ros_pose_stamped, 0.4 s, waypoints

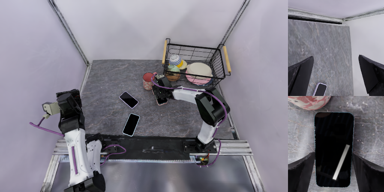R 368 -81 37, 59 21 -78, 33 -94 0, 71. L 229 429 243, 65 64 -41, 59 -8 80, 84. Camera -111 14 854, 50 3 -87, 1 -100 -3
right_pose: {position: {x: 0.3682, y: -0.0806, z: 0.0371}, orientation: {x: -0.931, y: -0.157, z: -0.325, w: 0.056}}
right_gripper: {position: 0.0714}
left_pose: {position: {x: 0.2291, y: 0.4292, z: 0.2425}, orientation: {x: 0.503, y: 0.673, z: 0.536, w: 0.079}}
left_gripper: {position: 0.0841}

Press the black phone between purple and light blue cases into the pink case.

right_pose: {position: {x: 0.3674, y: -0.0805, z: 0.0379}, orientation: {x: -0.931, y: -0.158, z: -0.325, w: 0.057}}
right_gripper: {position: 0.0848}
left_pose: {position: {x: 0.2291, y: 0.4291, z: 0.2426}, orientation: {x: 0.503, y: 0.673, z: 0.536, w: 0.080}}
left_gripper: {position: 0.0848}
